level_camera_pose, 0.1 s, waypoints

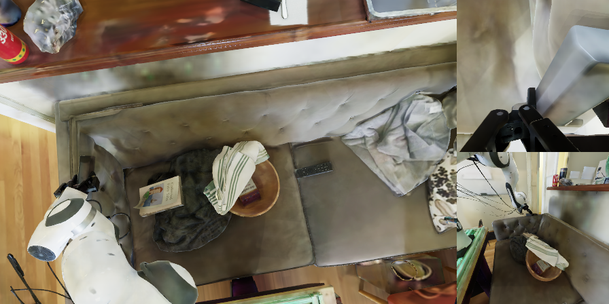R -510 1017 65, -11 77 63, -98 2 -20, 58. Camera 1028, 0 99 15, 100 0 0
R372754266489577563402502480058

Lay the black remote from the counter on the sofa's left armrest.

R369755268485574565403501477019
